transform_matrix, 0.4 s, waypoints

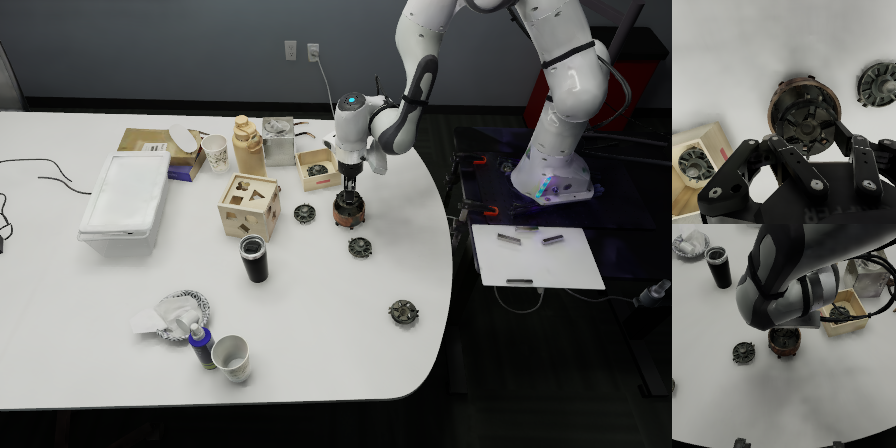R 533 6 103, -1 0 -100, -1 100 0, 58. Camera 533 977 1140, 3 -64 -77, -100 -4 0
matrix: -1.000 -0.006 -0.005 0.533 -0.006 1.000 -0.002 0.006 0.005 -0.002 -1.000 0.103; gripper: 0.058

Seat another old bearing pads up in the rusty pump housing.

matrix: -1.000 -0.003 -0.005 0.533 -0.003 1.000 -0.003 0.006 0.005 -0.003 -1.000 0.088; gripper: 0.018
